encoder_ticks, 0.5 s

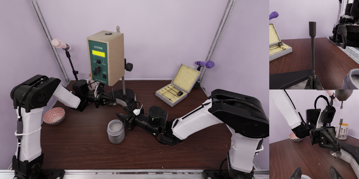R joints 66 109 46 61 8 1, 227 59 185, 53 85 -3, 85 -53 0, 44. L joints -19 122 56 66 83 -1, 334 112 156, -20 -98 0, -98 20 1, 3. Camera -166 -3 641, 77 0 -63, 0 -100 0
2801,3287,2576,2747,2137,2056,44,1837,3433,2685,2800,2992,2037,3

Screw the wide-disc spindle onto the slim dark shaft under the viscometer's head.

2801,3287,2576,2747,2137,2056,45,1845,3420,2687,2785,2999,2048,0
